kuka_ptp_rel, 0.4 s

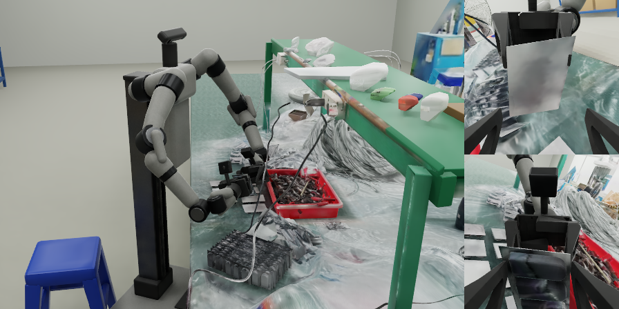R joints -17 56 -49 -73 60 -68 -85, 348 -168 144, -5 100 1, 94 5 34, 58. L joints -29 29 -69 -80 12 -36 -27, 355 -114 110, -1 -99 -14, -94 5 -33, 75. Camera 900 -1702 840, -34 88 -34, 93 36 0

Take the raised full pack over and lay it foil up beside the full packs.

R: PTP_REL {A1 1.73, A2 -0.07, A3 0.01, A4 -1.88, A5 2.89, A6 0.16, A7 -0.04}
R: GRIP(53.6)
L: PTP_REL {A1 1.84, A2 -0.08, A3 0.65, A4 0.35, A5 1.17, A6 -2.11, A7 0.74}
L: GRIP(76.5)
